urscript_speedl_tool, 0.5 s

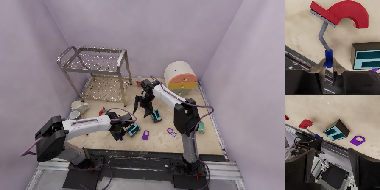R -28 676 384, -46 88 -12, 89 46 -9, 78. L -159 756 252, -19 96 19, 78 3 63, 15. Camera 801, -1 78 63, 100 1 0

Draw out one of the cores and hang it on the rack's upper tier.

speedl(in_tool([-0.063, -0.010, -0.040, 0.33, -0.25, -0.57]), a=5) # right
rq_move(115) # right
speedl(in_tool([0.039, -0.016, -0.015, -0.16, 0.15, 0.68]), a=5) # left
rq_move(255) # left
